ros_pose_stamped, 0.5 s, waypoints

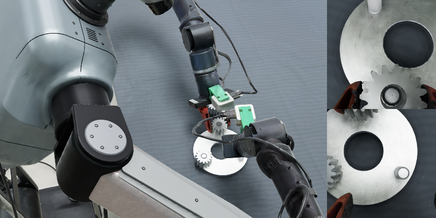R 332 -111 91, 9 41 -91, 98 -21 0, 57. L 324 3 36, 7 -65 -76, -99 -11 0, 42. Camera -2 -611 1049, 17 56 -81, 96 -28 0
right_pose: {position: {x: 0.3319, y: -0.1111, z: 0.0910}, orientation: {x: -0.759, y: -0.614, z: -0.170, w: 0.135}}
right_gripper: {position: 0.0567}
left_pose: {position: {x: 0.3241, y: 0.0027, z: 0.0362}, orientation: {x: 0.699, y: -0.626, z: 0.256, w: 0.232}}
left_gripper: {position: 0.0421}

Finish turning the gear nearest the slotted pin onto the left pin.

right_pose: {position: {x: 0.3315, y: -0.1108, z: 0.0906}, orientation: {x: -0.759, y: -0.614, z: -0.170, w: 0.134}}
right_gripper: {position: 0.0576}
left_pose: {position: {x: 0.3241, y: 0.0025, z: 0.0279}, orientation: {x: 0.695, y: -0.633, z: 0.256, w: 0.227}}
left_gripper: {position: 0.0000}
